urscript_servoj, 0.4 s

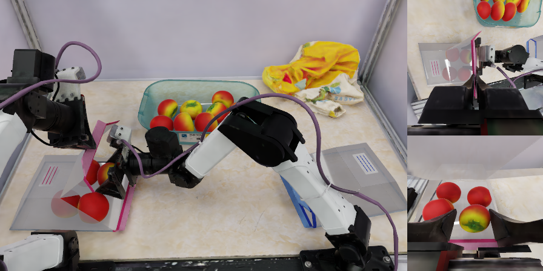R joints 59 137 77 51 -23 -4, 254 254 56, 12 98 -14, 99 -12 0, 86. L joints -5 51 60 -59 13 -6, 209 246 222, 59 -27 -76, -14 -96 24, 4. Camera -332 30 750, 72 -4 -69, -6 -100 0
servoj([1.0381, 2.3831, 1.3435, 0.8854, -0.4082, -0.0762]) # right
rq_move(3) # right
servoj([-0.0794, 0.8914, 1.0481, -1.0374, 0.2260, -0.1097]) # left
rq_move(243) # left

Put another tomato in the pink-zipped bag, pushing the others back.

servoj([1.0226, 2.3280, 1.2765, 0.8758, -0.4259, -0.0814]) # right
rq_move(0) # right
rq_move(255) # left
